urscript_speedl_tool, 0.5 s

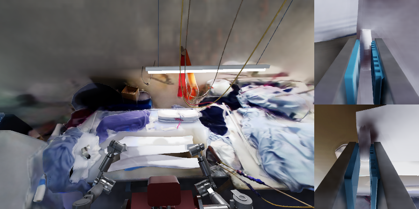R 306 1180 619, -2 88 47, -100 0 -5, 8. L -332 1182 571, -4 97 26, 99 0 17, 8. Camera 1249, 0 71 70, 100 0 0

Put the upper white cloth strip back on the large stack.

speedl(in_tool([-0.143, 0.081, 0.127, 0.00, 0.01, 0.00]), a=5) # right
rq_move(255) # right
speedl(in_tool([0.167, -0.058, 0.091, -0.01, 0.05, -0.01]), a=5) # left
rq_move(255) # left
